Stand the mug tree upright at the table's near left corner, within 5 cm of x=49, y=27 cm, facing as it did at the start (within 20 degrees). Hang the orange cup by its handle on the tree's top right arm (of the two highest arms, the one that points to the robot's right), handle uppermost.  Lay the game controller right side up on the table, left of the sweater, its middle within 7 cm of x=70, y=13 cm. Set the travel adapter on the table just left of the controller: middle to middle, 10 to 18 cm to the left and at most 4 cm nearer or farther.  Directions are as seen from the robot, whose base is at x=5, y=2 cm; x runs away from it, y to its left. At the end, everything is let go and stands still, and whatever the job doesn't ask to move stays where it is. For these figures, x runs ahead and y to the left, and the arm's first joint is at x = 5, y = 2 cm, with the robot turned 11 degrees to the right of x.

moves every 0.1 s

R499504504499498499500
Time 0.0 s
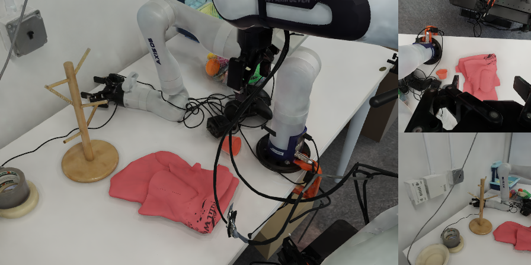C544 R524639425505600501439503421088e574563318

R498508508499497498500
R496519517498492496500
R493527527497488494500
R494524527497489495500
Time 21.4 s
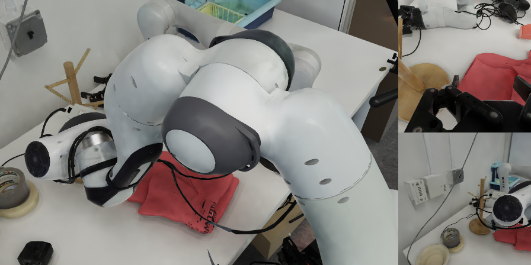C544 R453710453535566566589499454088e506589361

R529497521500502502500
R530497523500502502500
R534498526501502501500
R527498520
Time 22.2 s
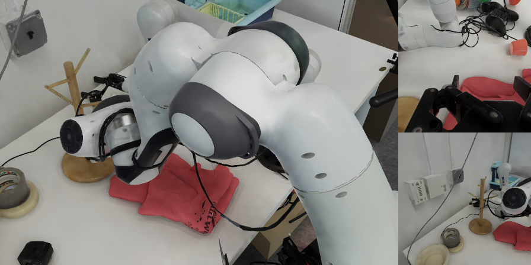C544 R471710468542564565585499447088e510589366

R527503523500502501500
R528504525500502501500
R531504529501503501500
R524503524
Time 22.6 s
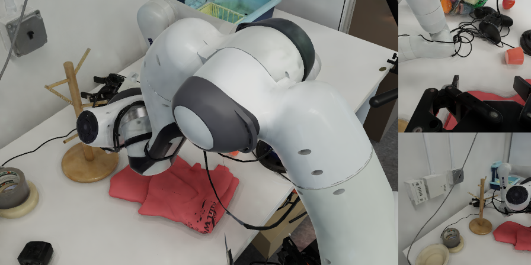C544 R481710475545563563582499443088e511590369

R524503527501502501500
R524503530501502501500
R527503534501502501500
R521503529
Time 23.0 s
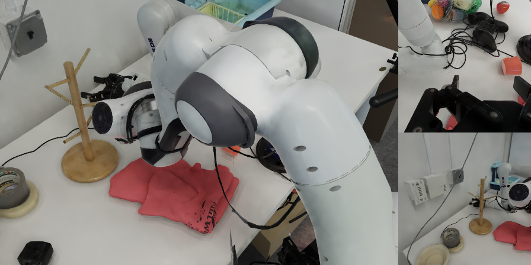C544 R490711482548562562579499439088e513591373

R523504531501501501500
R524504532501502500500
R527504536501502500500
R521504530
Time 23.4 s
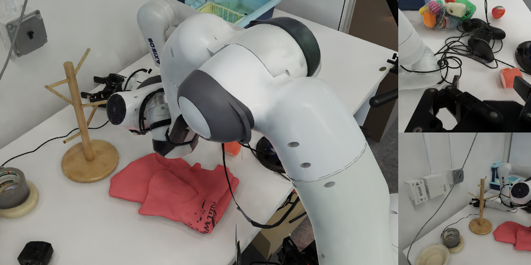C544 R498712489551561560576500435088e514593376

R522507531501501500500
R523510533501501499500
R525512536501502499500
R527517539
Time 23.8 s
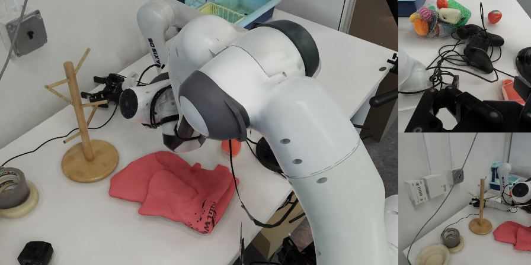C544 R507714497555559559573500432088e514598382

R527520540500501500500
R526521539
R517516531500499500500
R513515527
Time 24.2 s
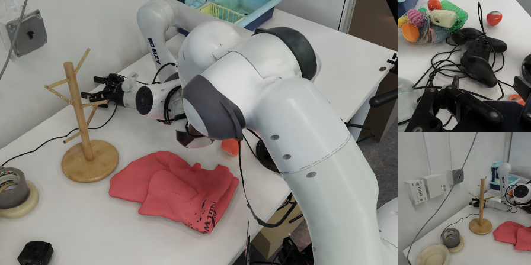C544 R517720506557559557571500429088e516604388

R510512524
R509511523499498500500
R509509522
R507508520
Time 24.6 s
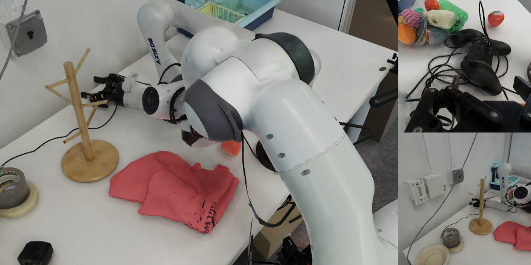C544 R520723510558558557570500429088e516609391

R505507517
R504506515
R503505513499497501500
R503505513499497501500
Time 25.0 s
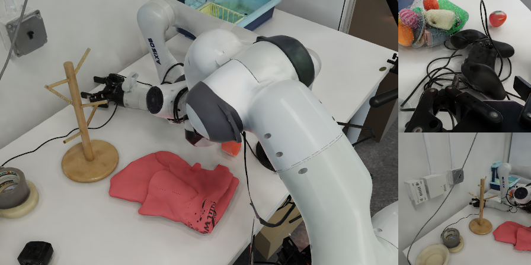C544 R522725513558558557570500428088e517611393

R504504512499497501500
R503503512499497501500
R502502510499497501500
R500501508498497500500
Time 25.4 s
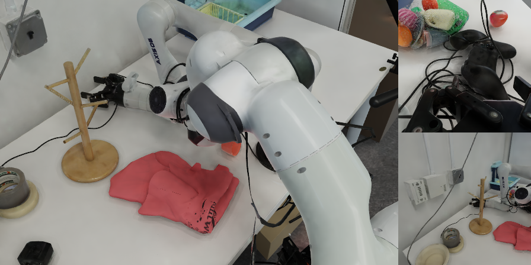C544 R524726515558558557570501428088e517612394

R499500507498497500500
R498500506498497500500
R498499506
R499499505
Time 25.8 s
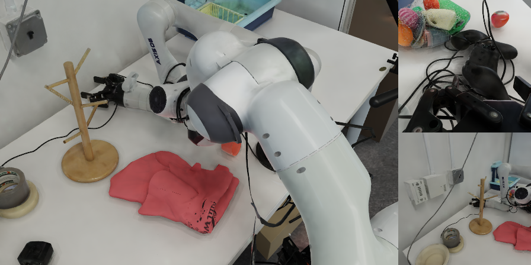C544 R524726515558558558571500429088e517613394

R499500504
R500500503
hold
hold
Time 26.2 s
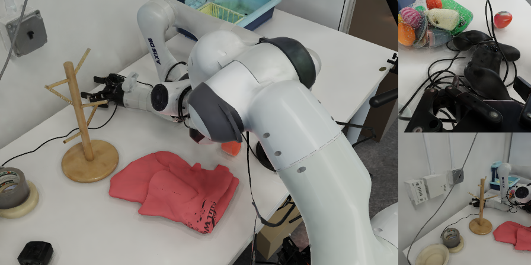C544 R524726516556559558572499431088e518613394

hold
hold
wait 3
R502502501
R503503502
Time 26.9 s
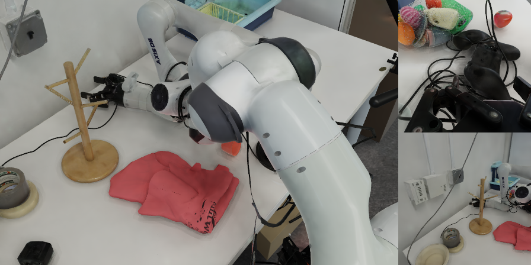C544 R524727516556559558572499430088e518613395

R508508507501501500500
R512512512
R514515515
R515516516
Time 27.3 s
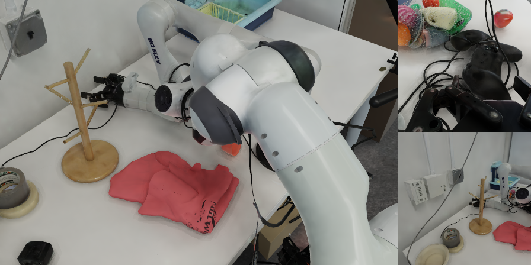C544 R527729519557559557571499430088e518616396

R513514515
R509511512
R506508511
R504506509
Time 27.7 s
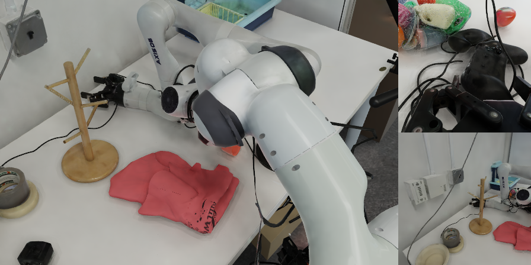C544 R530733522557559557571500430088e520620398

R504506509
R505506508
R504505506
R504504506
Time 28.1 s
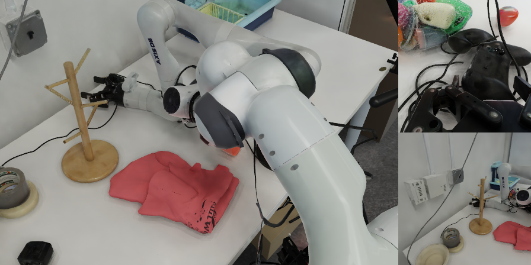C544 R531734523557559558571500430088e520622400

R504503505
R503502504
R502502503
R501501502
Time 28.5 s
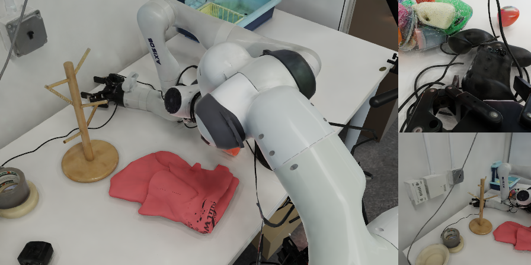C544 R532735524557558558571500430088e521623400

R501501502
hold
hold
hold
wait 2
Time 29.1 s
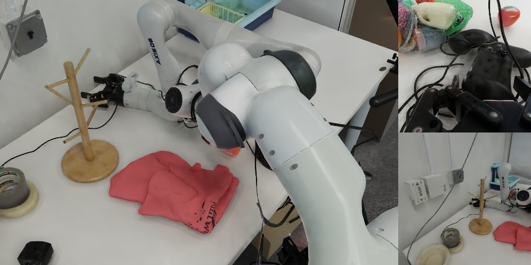C544 R532735525557559558571500430088e521623400

hold
hold
hold
R499500499500500501460
R499500499500500501460
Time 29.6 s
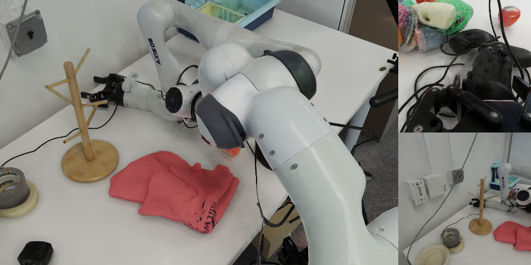C544 R532735525557559558571500430081e521623400

R500500499500500500460
R500500499500500500460
R500500499500500500460
R500500499500500500460
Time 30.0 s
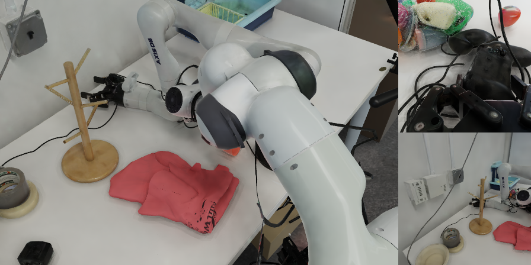C544 R532735525557559558571500430078e521623400

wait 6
R500497499
R500494499
R501483498
R501473497
R502468497
R502465496
R502471495
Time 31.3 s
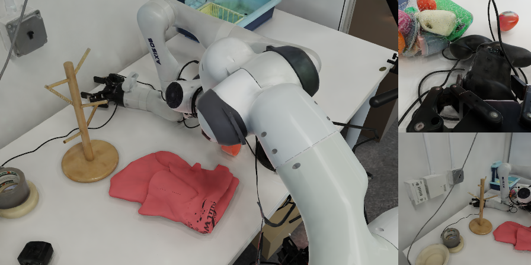C544 R532731525556559558571501430078e522620400

R501477495
R501483495
R501487494
R501489495
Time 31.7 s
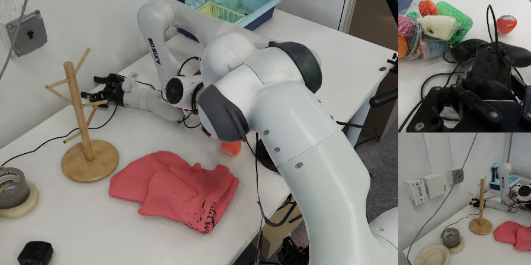C544 R532728525556559558571501430078e522618399

R501490496
R501491497
R501494498
R501497499
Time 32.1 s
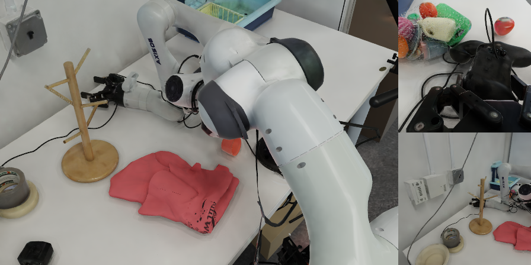C544 R532726523556560557571501430078e522615398

R502499501
R502500502
R502499502
R501499503
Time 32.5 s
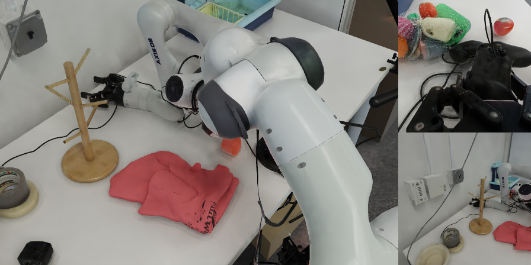C544 R532726523556559558572500430078e522615398

R501500502
R500500502
R499501502
R499501502
R499501502
R500501502
R500501502
R500501502
R499501502
R499501502
R499501502
R499501502
R500502501
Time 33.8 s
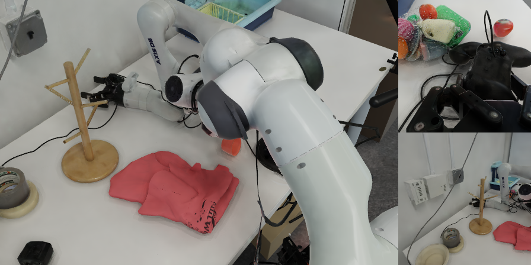C544 R532725524557559558571500430078e522615398

R500501501
hold
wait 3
R497499495
R494499490
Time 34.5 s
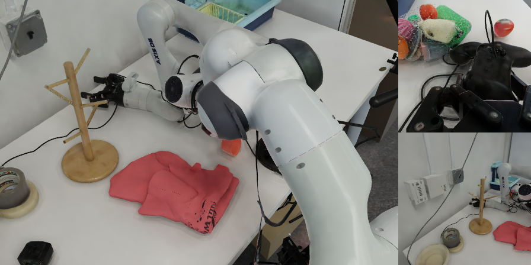C544 R532726524557559558571500430078e522616398

R488493477
R484487466
R487486465
R485473454
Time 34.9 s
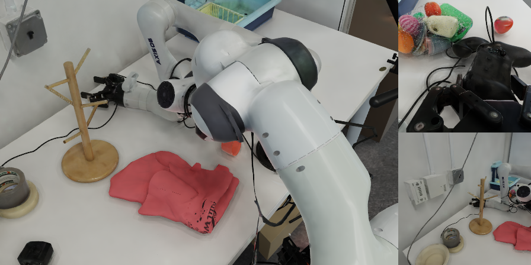C544 R527725519557557559572501430078e519613394

R484463445
R483461441
R481462440
R483468444497500501490
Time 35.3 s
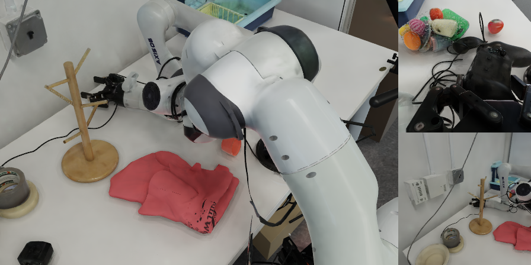C544 R520716509557557559572501430078e516603388

R481477447497500501490
R478485450497500501490
R475489452497500501490
R471492453497500501490
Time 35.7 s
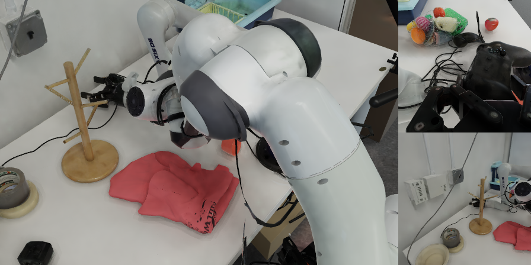C544 R510711497556557560573501431078e514596380

R470493453497501502490
R469494454497501502490
R480495463497502502490
R480495463497502502490
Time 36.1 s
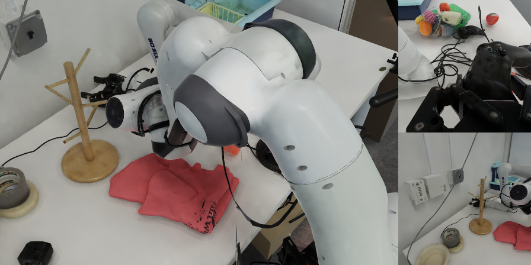C544 R500710489556556561573501432078e512594375

R478495462497502502490
R473495458497502502490
R479495463497502501490
R478495462497501501490
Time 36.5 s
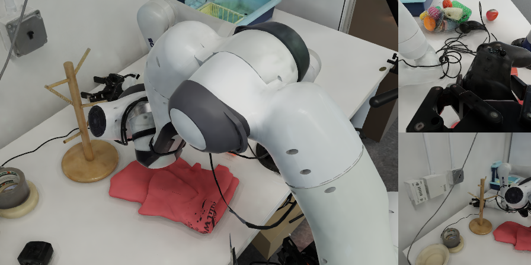C544 R491709481555556561573502432078e510593372

R477496461496501501490
R473496459496502501490
R480496465496502501490
R477497466497502501490
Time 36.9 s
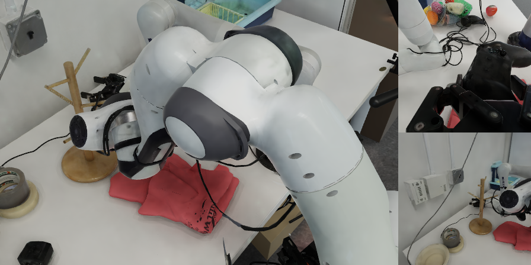C544 R482709473555557561574501432078e508593368

R474498467497501502490
R469500464497501502490
R477500471497502501490
R475502470498502501490
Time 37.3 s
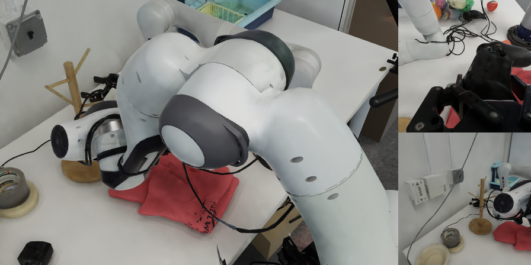C544 R473709465554557561574501433078e505593365

R473504470498502500490
R468508468497502500490
R475508474497502500490
R473509474
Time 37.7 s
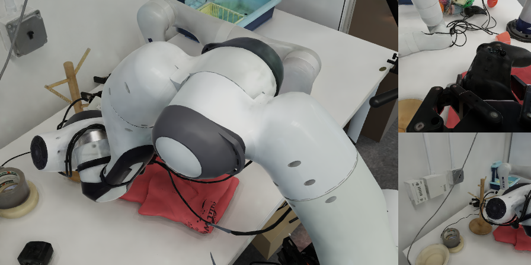C544 R466710459554557561574502433078e503594363

R472510473
R467511469
R474509474
R472509473498501500490
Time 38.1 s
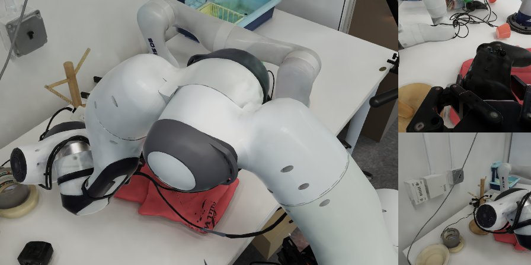C544 R456712451554557562574502433078e499598361

R470510472
R466511469497501500490
R474509474497502500490
R472510473497502500490
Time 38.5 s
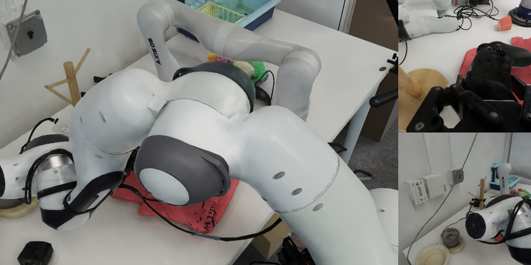C544 R447713444553557562575502434078e495602359

R471510472497502500490
R466511469497502500490
R474510475497502499490
R473513473497501499490
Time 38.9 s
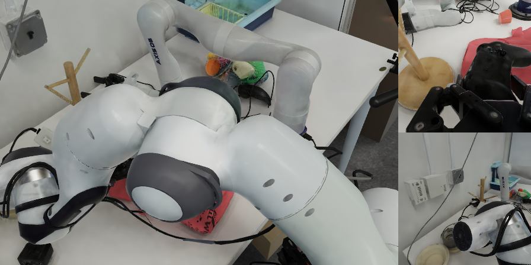C544 R438715438553557562575502434078e491607356

R471516472497501499490
R468518469497502500490
R467523467497502500490
R468527468497502499490
